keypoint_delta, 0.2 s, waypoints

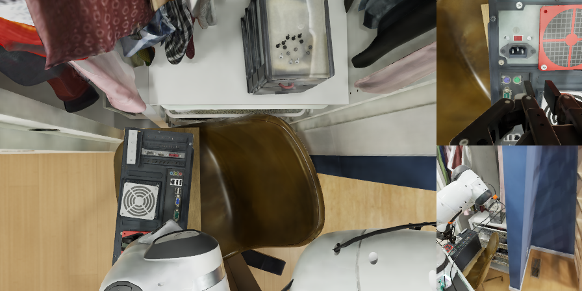R -77 771 -195, 3 100 1, -100 3 8, 21. Camera 731, 8 100 2, 100 -8 0

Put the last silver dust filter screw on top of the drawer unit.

R487516492488500496497498497
